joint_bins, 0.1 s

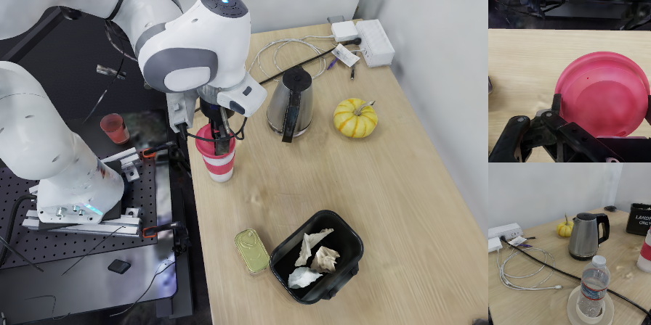R joints 28 -25 -27 -158 -15 128 10, 337 5 190, -12 -3 -99, -3 100 -2, 83. Camera 332 -390 822, 8 45 -89, 98 -17 0

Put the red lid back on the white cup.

129 128 127 128 127 128 128 123
